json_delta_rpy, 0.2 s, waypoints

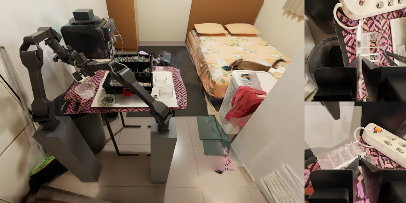R 423 232 52, 71 46 -54, 63 -75 19, 4. L 450 331 92, 13 -32 -94, -23 -93 28, 1. Camera -462 -249 628, 71 0 -70, 1 -100 0

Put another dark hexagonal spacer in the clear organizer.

{"right": {"position": {"x": 3.2, "y": 1.7, "z": -12.5}, "rotation": {"roll": -0.2, "pitch": 0.3, "yaw": -0.2}, "grip": 0.00}, "left": {"position": {"x": -0.7, "y": -0.8, "z": 0.4}, "rotation": {"roll": 0.6, "pitch": -0.1, "yaw": 0.1}, "grip": 0.00}}
